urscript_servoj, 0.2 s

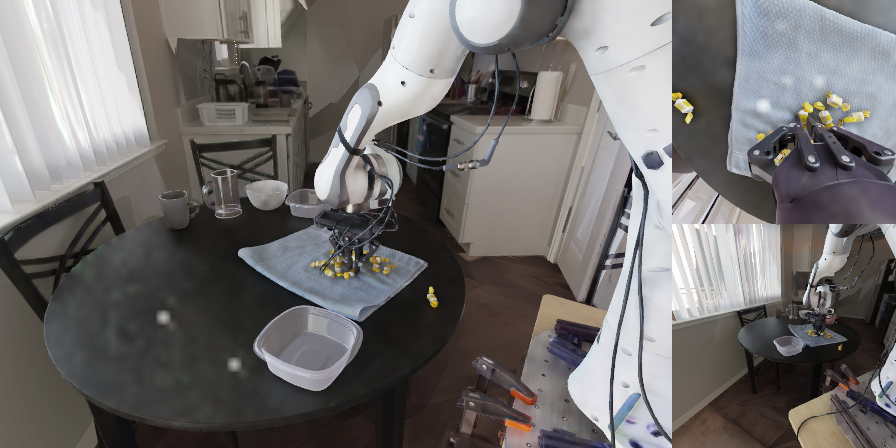R joints 14 34 -25 -121 27 150 51, 557 -125 24, 0 0 -100, 99 16 0, 16. Camera 139 568 509, 51 -75 -41, -83 -56 0
servoj([0.2399, 0.5977, -0.4316, -2.1097, 0.4768, 2.6114, 0.8856])
rq_move(208)

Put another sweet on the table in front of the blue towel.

servoj([0.2702, 0.5316, -0.4692, -2.1377, 0.4360, 2.5745, 0.9013])
rq_move(255)
